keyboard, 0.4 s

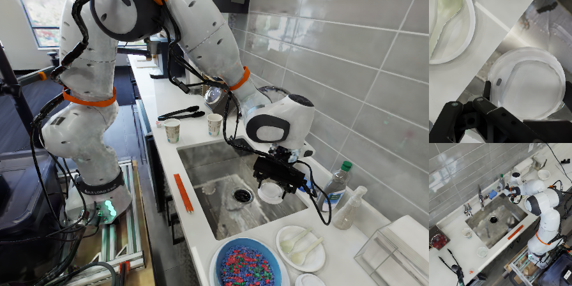R 226 542 509, -1 100 0, -86 -1 51, 80. Camera 657, 3 56 83, 100 -5 0

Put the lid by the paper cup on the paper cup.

> a29 r9 w31 q11 x20
